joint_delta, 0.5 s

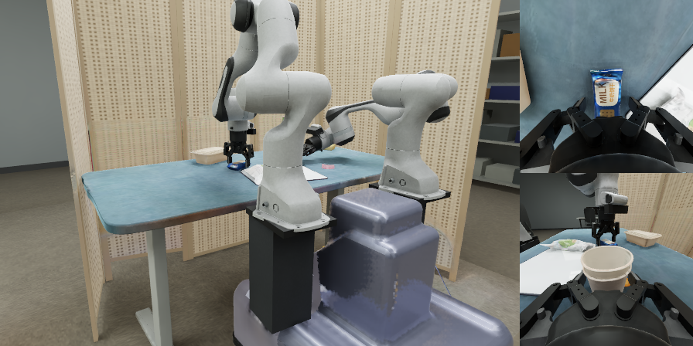R joints -80 88 63 -121 -12 140 -151, 537 -151 44, 8 95 -31, 100 -8 0, 85. L joints -20 31 6 -121 -7 152 7, 558 115 19, 0 -1 -100, -87 -50 1, 85. Camera -788 770 364, 84 -48 -25, -49 -87 0

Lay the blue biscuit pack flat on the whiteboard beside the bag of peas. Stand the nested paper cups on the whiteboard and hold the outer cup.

R500500500500500500500477 L500500500500504500500467
